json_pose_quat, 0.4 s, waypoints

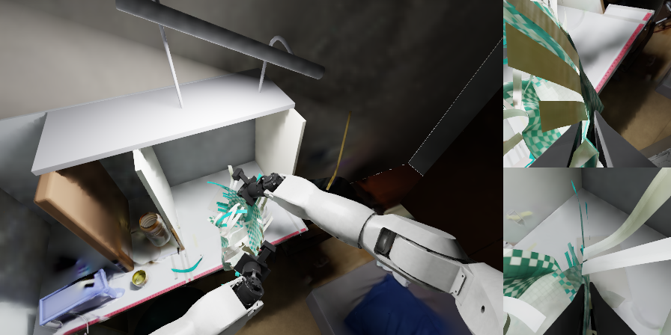R 694 103 197, 35 62 -70, 88 -48 1, 6. L 458 49 141, 72 -9 -69, -45 -82 -36, 14. Base. Camera 155 61 958, 67 -1 -74, -2 -100 0
{"right": {"position": [0.694, 0.103, 0.197], "rotation": [0.193, -0.795, -0.470, -0.333], "gripper": 0.006}, "left": {"position": [0.458, 0.049, 0.141], "rotation": [0.077, -0.871, 0.293, -0.387], "gripper": 0.014}, "base": [0.000, 0.000, 0.000]}

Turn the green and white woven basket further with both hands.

{"right": {"position": [0.688, 0.073, 0.224], "rotation": [0.157, -0.825, -0.417, -0.348], "gripper": 0.000}, "left": {"position": [0.447, 0.051, 0.166], "rotation": [0.049, -0.847, 0.347, -0.399], "gripper": 0.000}, "base": [0.000, 0.000, 0.001]}
